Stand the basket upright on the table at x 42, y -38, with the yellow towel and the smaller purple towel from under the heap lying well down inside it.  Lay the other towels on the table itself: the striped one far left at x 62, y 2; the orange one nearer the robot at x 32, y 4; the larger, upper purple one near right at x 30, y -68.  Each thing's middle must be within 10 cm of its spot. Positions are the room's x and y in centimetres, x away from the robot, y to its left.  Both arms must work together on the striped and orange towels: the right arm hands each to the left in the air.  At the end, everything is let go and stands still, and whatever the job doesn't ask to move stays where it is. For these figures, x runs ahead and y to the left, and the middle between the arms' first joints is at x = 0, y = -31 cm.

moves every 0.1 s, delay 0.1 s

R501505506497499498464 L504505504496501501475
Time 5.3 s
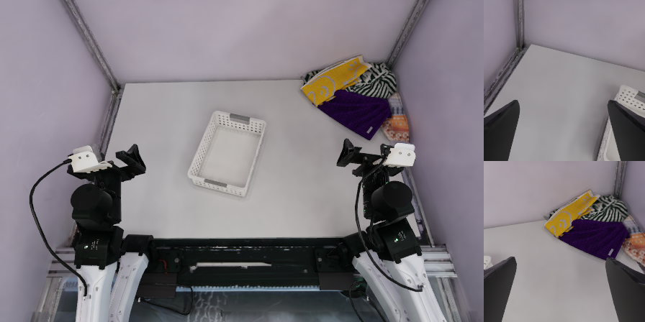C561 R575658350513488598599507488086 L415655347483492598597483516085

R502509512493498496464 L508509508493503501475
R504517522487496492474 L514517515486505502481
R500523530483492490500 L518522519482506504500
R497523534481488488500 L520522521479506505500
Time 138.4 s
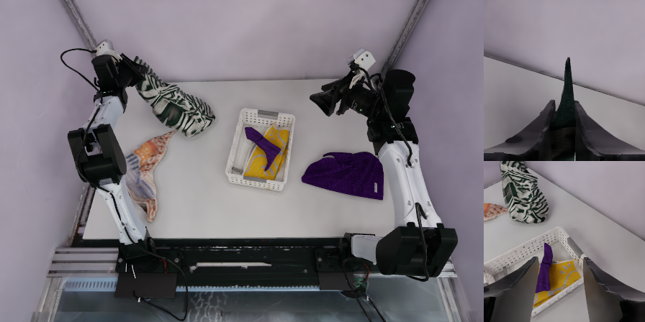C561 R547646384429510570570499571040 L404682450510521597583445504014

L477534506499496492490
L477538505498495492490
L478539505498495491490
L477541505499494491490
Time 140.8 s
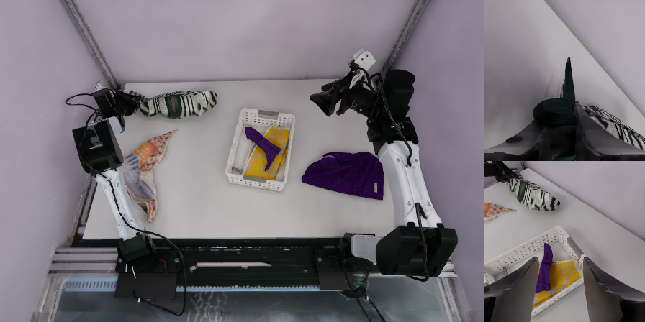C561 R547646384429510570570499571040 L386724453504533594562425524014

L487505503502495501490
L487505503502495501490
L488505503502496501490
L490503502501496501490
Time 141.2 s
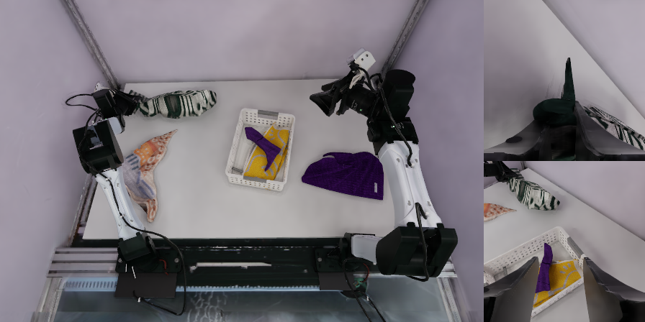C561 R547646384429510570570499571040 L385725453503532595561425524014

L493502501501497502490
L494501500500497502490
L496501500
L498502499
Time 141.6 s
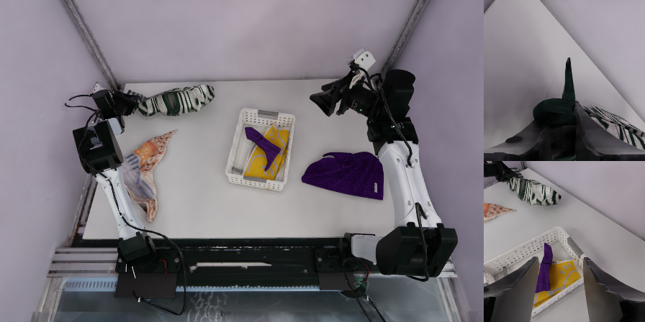C561 R547646384429510570570499571040 L383725454501531595561425524014

L499502499
L501502499
L501502499
L501502499
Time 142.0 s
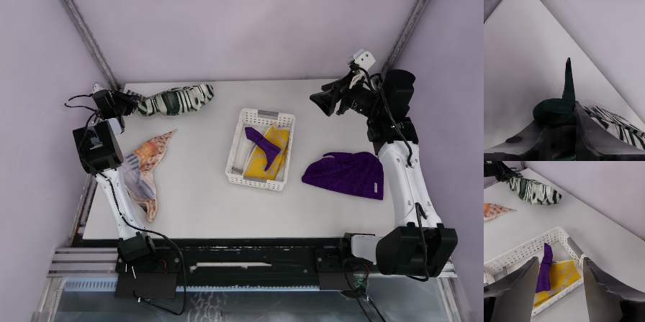C561 R547646384429510570570499571040 L383725454499531595562425525014

L502502499
L502502499
L502502499
L501501499
L502501499
L502501499
L501501499
L502501499
L502501499
L501501499
L501501499499501499540
L501501499499501499540
L501501499499501499540
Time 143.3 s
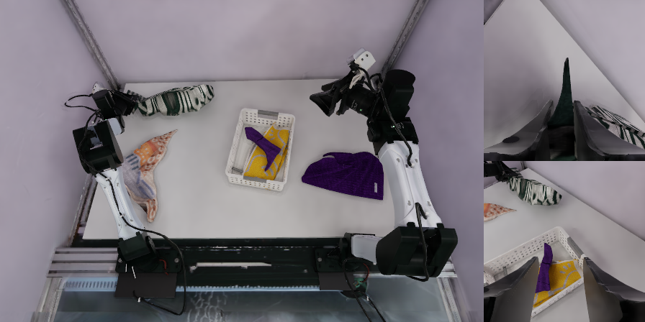C561 R547646384429510570570499571040 L382725454499531595562426525033

L502500500500501499521
L502498500501501499517
L503497501501501499510
L503497501
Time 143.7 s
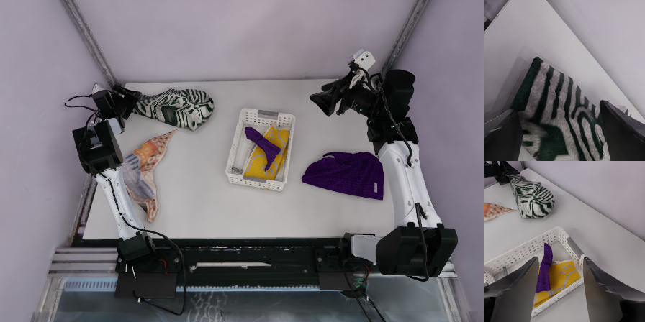C561 R547646384429510570570499571040 L382726453498533595562426527069

L503498501
L503497501
L502497501
L502497501
L502498501
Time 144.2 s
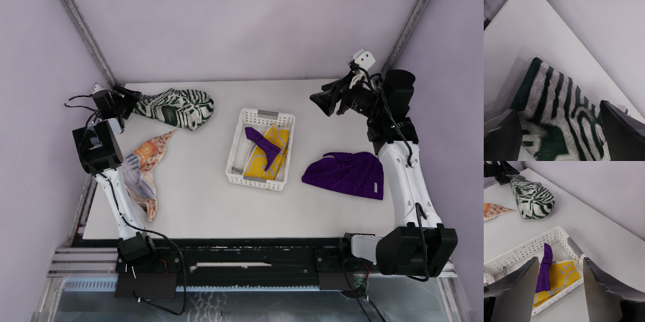C561 R547646384429510570570499571040 L382726453499533595562426526070

L502498501
L501495490
L501493479
L501490465
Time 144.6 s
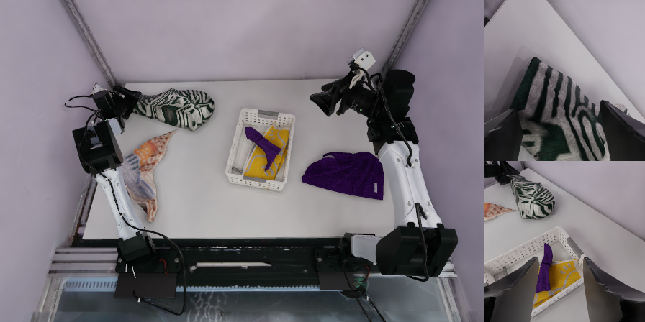C561 R547646384429510570570499571040 L383727452499532595562426525070

L500482456
L499481463
L499476464
L500471465503500503500
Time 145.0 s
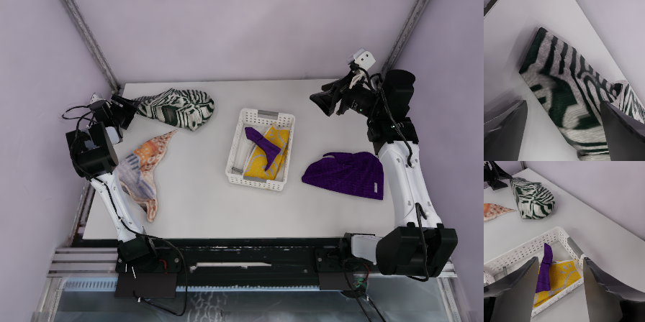C561 R547646384429510570570499571040 L383727439500535594559425529070

L502469468504501504500
L506452469503503508500
L511436470502505512500
L518428466500506514500
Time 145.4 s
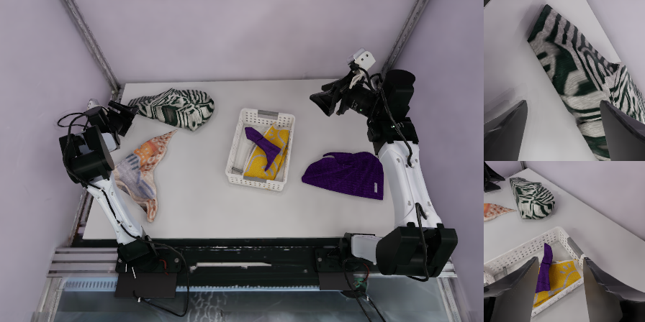C561 R547646384429510570570499571040 L385721429500536593561426529070

L521426463498507515500
L521443467496506513500
L519467469493505511500
L515494477491504506500
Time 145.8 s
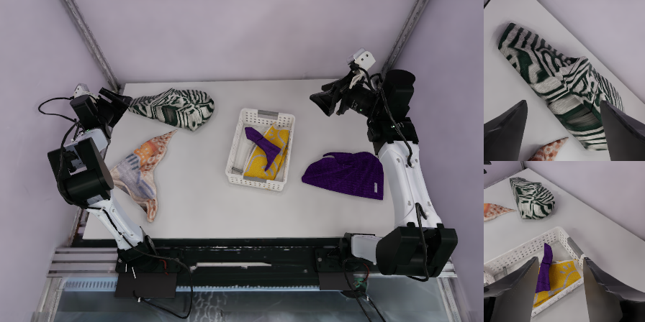C561 R547646384429510570570499571040 L388697422500531595570433522070

L512510484490502504500
L508513489492501502500
L507508492495501502500
L506505494497501502500
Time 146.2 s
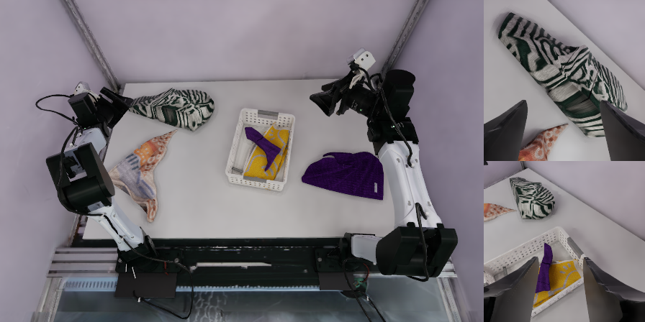C561 R547646384429510570570499571040 L390697418501537593572435525070

L505503494497500503500
L504501495498500502500
L503497497
L500493499
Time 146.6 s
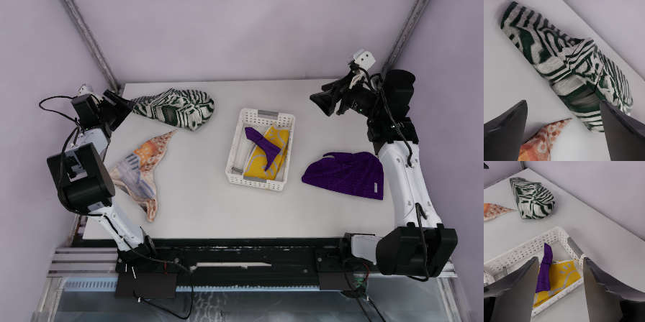C561 R547646384429510570570499571040 L391699417501540592573437526070

L499494500
L499497500
hold
hold
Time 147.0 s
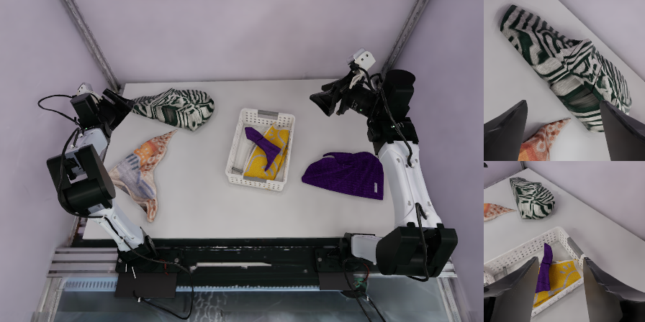C561 R547646384429510570570499571040 L391698417501539592574438526070

hold
hold
hold
hold
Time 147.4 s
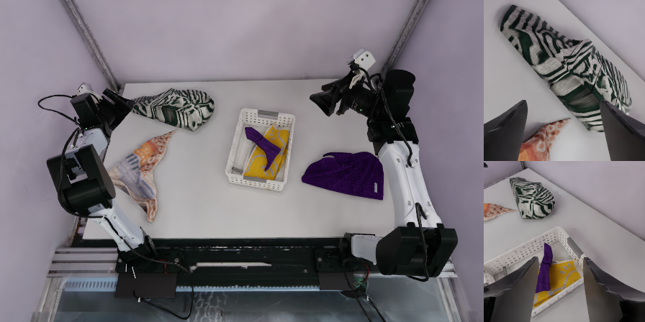C561 R547646384429510570570499571040 L391698417501539592574438526070

hold
hold
hold
hold
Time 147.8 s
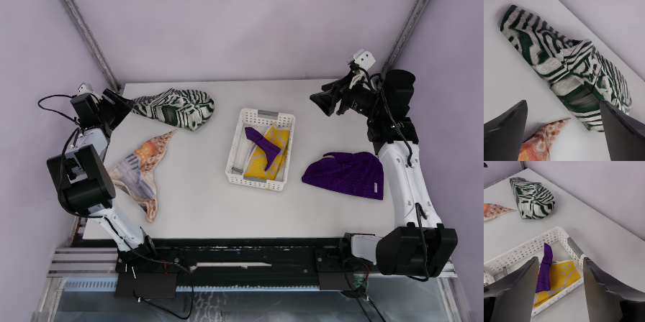C561 R547646384429510570570499571040 L391698417501539592574438526070

hold
hold
hold
hold
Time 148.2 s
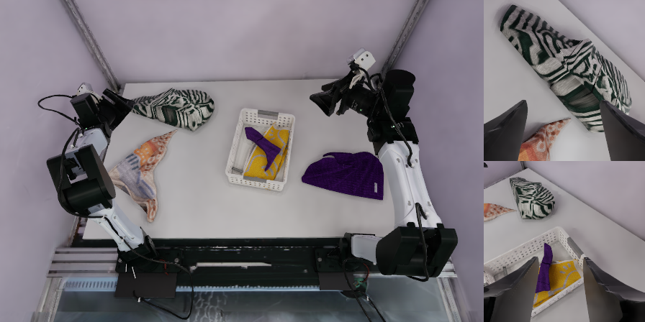C561 R547646384429510570570499571040 L391698417501539592574438526070

done
